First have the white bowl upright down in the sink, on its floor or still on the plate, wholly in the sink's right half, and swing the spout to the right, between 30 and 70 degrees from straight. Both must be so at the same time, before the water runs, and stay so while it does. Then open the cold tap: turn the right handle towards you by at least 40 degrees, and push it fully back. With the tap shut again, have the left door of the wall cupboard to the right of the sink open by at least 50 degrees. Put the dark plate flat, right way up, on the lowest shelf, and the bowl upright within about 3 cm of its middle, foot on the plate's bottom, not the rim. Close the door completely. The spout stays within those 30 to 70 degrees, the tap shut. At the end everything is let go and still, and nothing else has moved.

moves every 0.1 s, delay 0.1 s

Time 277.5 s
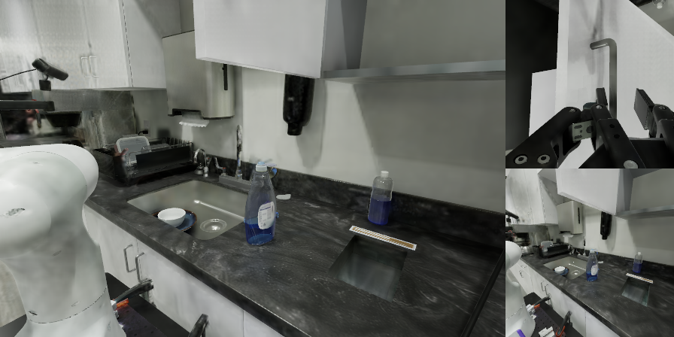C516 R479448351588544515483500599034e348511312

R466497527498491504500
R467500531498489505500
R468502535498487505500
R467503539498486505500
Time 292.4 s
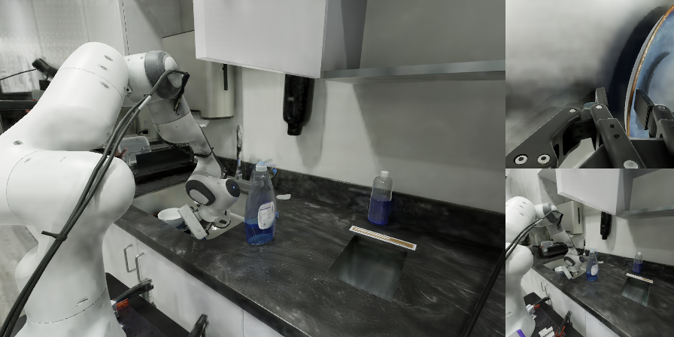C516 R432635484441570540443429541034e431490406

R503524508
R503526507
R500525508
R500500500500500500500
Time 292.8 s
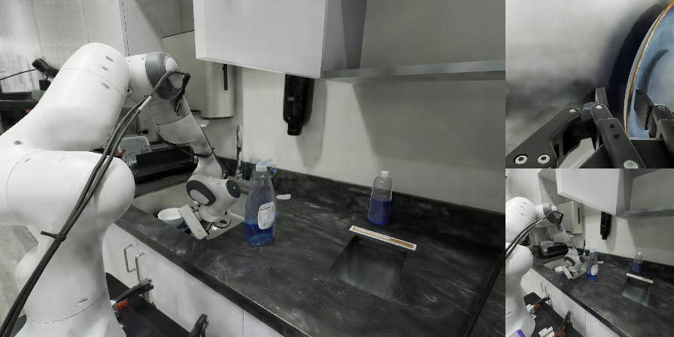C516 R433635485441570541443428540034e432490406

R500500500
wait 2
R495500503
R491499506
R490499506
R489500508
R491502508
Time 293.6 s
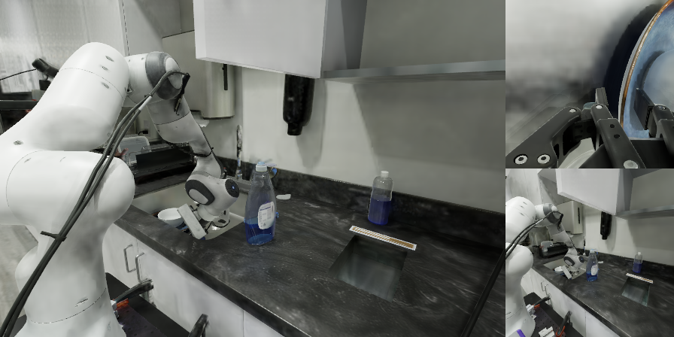C516 R431634485440569541443428539034e432490406

R491503509
R494504509
R496506509499502499493
R499507508499502499493
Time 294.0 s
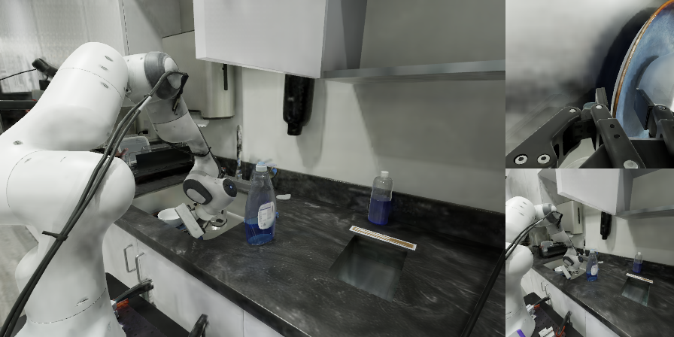C516 R428633486439568541443427538033e431490406

R500509508499502499490
R501510508499502498494
R501511507499502498490
R502512507499502498494
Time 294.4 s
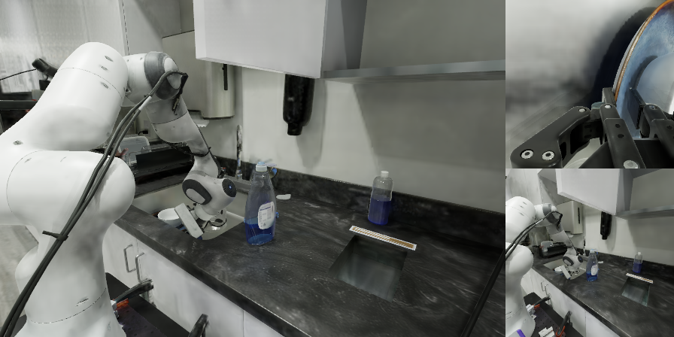C516 R428633486440568541444427539020e431490406

R501512506499501499493
R500511507
R500511507499501499495
R500510507
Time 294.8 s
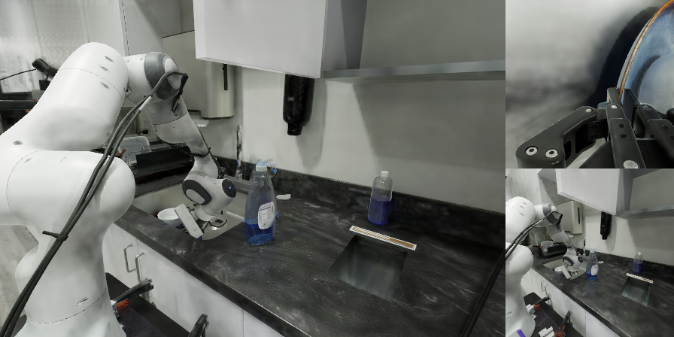C516 R428634486440569541444427539011e430490406

R500510508
R500509508
R500508506
R501506504
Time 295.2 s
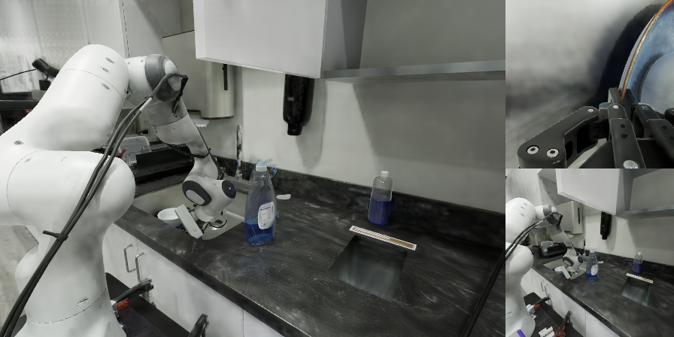C516 R428635487440569541444427539009e430491407

R501503501
R502502499
R502501498
R502501498
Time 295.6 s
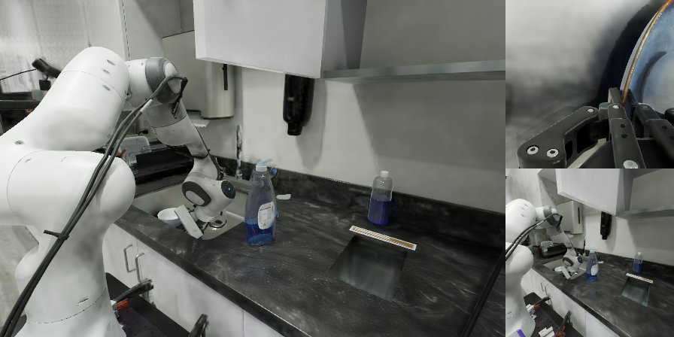C516 R427636488441569541443427539009e430492407

R502501498499500499491
R502501498499500499491
R502501498500500499491
R502501498
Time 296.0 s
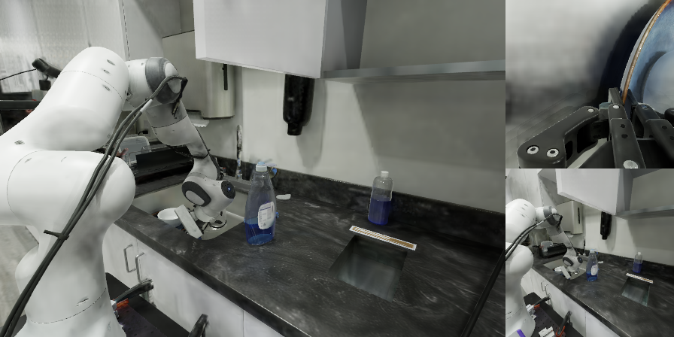C516 R427636488441569541444428540009e430492407

R502501498
R502501498
R502501498
R502501498
R502501498
R502501498
R502501498
R502501498
R502501498
R502501498
R502501498
R502501498
R502501498
R505491498501499501491
R508480497502499502491
R511468497503499504491
R512457495504499506491
R511441494504499507492
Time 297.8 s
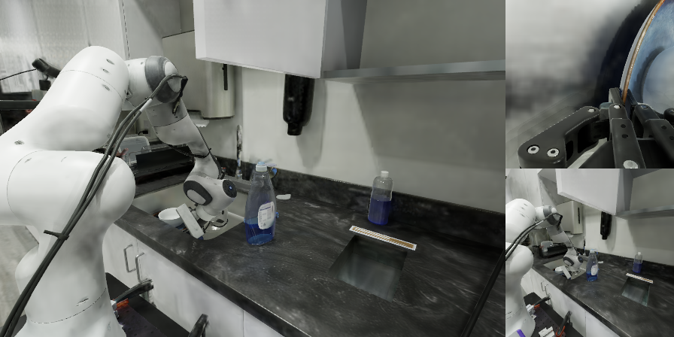C516 R430635489441569542444428540007e430491407

R510427493504499507493
R509416492504498507494
R500424494505499509493
R497417495505499510492
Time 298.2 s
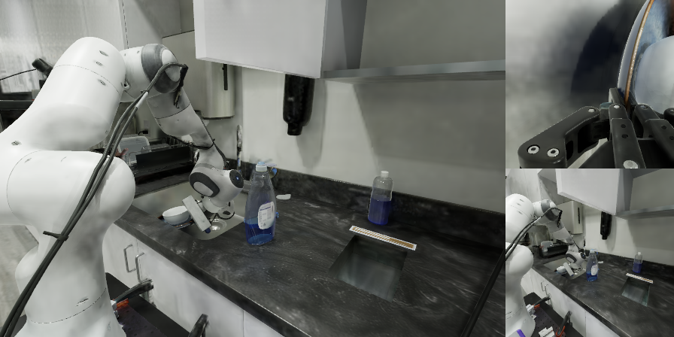C516 R437625489442570542443428540008e431486403

R495413492505498511491
R492425492505498510491
R494419491505498510491
R490418481505498510491
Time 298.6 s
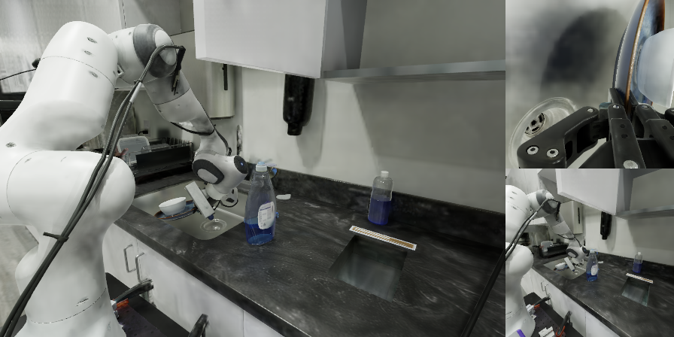C516 R440612489442569543444427539009e432478397

R488430481505498510491
R486427473505498510491
R479428458505498510491
R479438462504498509491
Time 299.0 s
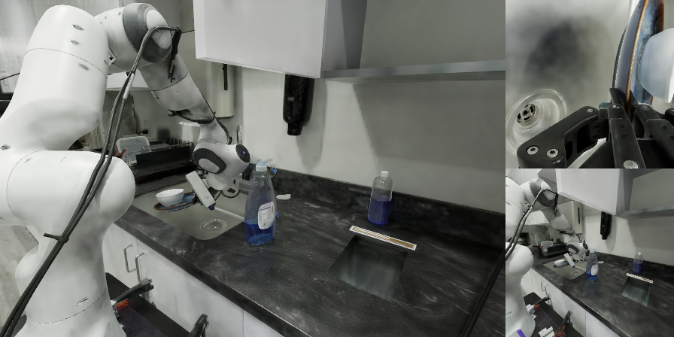C516 R441601486441568544445426539009e432471390

R474435452504498509491
R475444463504498509491
R474444460505498508491
R474444458505498507491
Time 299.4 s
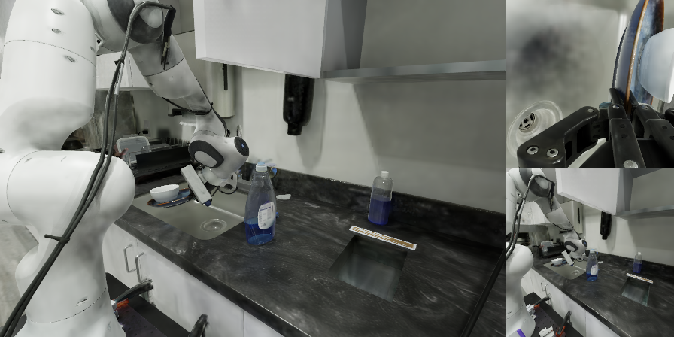C516 R439593476440567544446425539009e432463380

R474443453505498507491
R477448462505499506491
R477447461505499506491
R477447458505499506491
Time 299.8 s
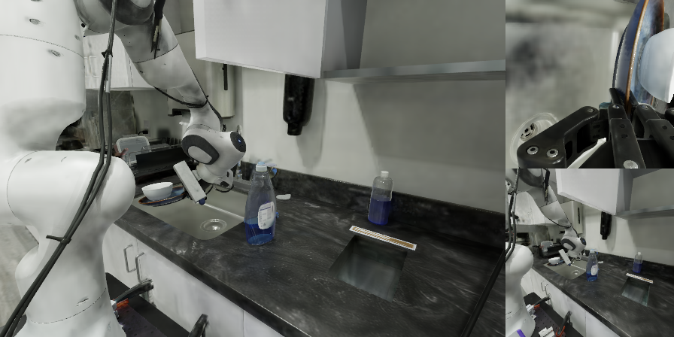C516 R436587466439566543446425539009e432457369

R476446454504499506491
R478446449505499506491
R480446447505499506491
R482447448506499506491
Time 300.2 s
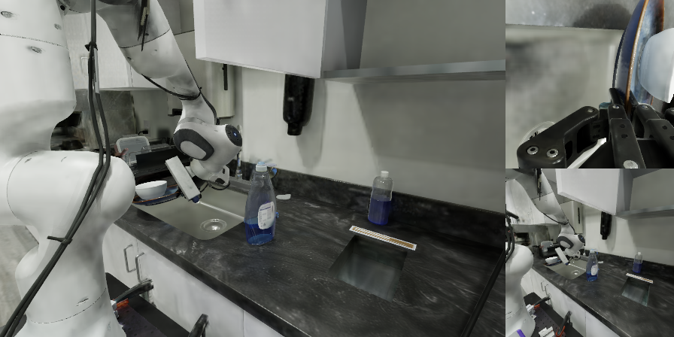C516 R434582455439567542446426539009e432453356

R487450446506499507491
R490453445506499507491
R492456447506500506491
R495459447507500506491
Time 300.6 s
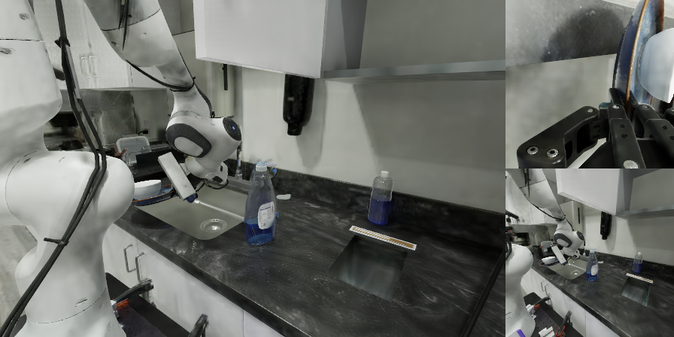C516 R434577442439567542446426540009e432450340

R496461447507499507491
R497463448507499507491
R498465448507499507491
R498466448507498507491
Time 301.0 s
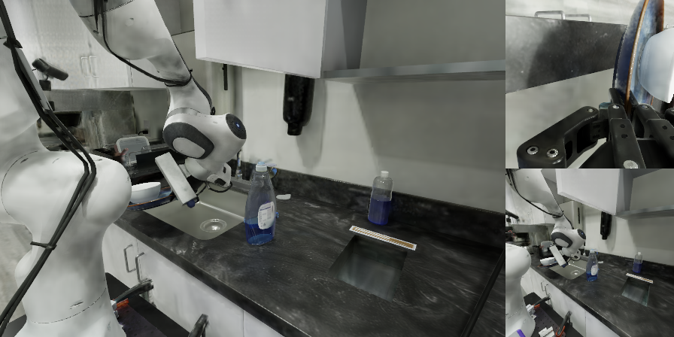C516 R439574428440568542446426540009e430451325

R497467451507498507491
R493469463507498507491
R491470469507499507491
R490471474506498507491
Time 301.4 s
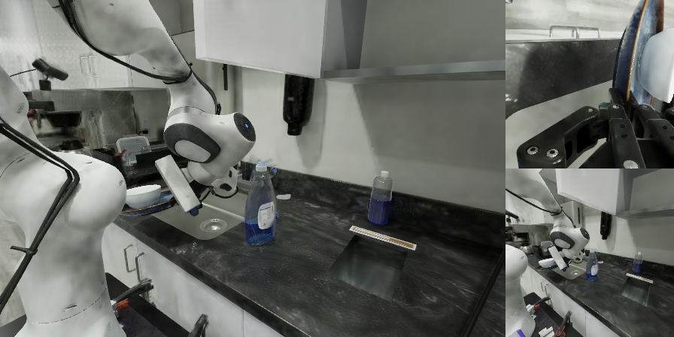C516 R444572415439567543446426540009e426453314

R490473475506498507491e472512468
R490474477506498506491e473511472
R489475480506498506491
R488476483506497505491
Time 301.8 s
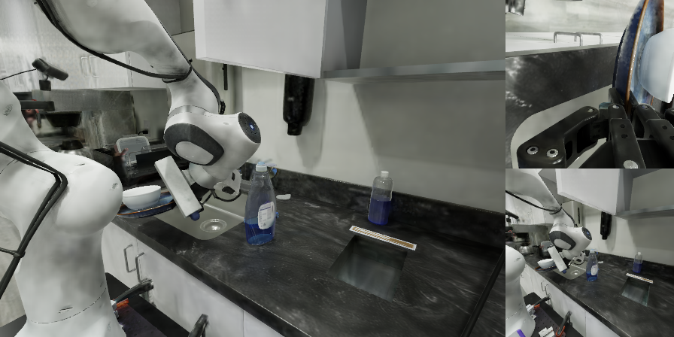C516 R446571409439566544448425540009e422454310

R486476486506497505491
R486476487506497505491
R486476487506497505491
R487477487506497505491
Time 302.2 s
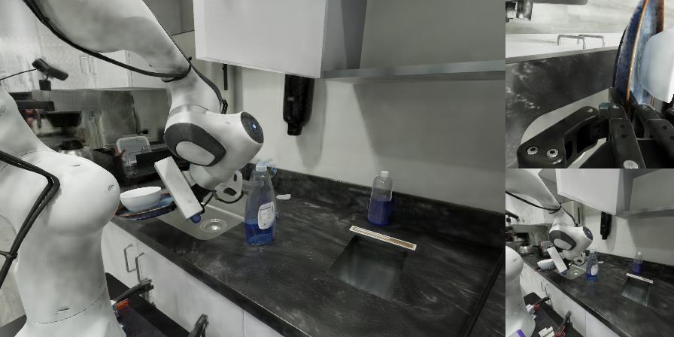C516 R447571406439566543447425540009e420455308

R486477489506497505491
R485477492507497505491
R484477494507497506491
R483477495507497506491
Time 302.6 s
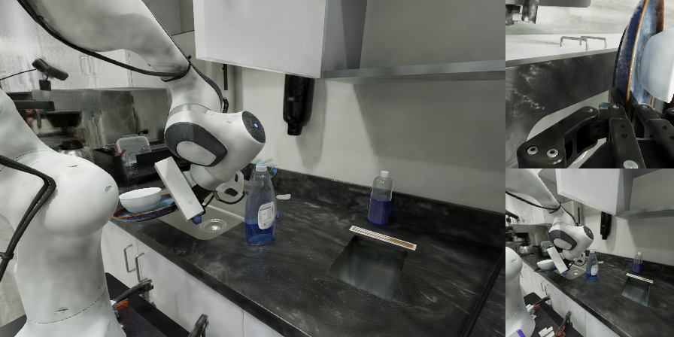C516 R448571404439567543447425541009e419455308

R483478495506497506491
R483478495506497505491
R485479496506497504491
R487482498506498503491
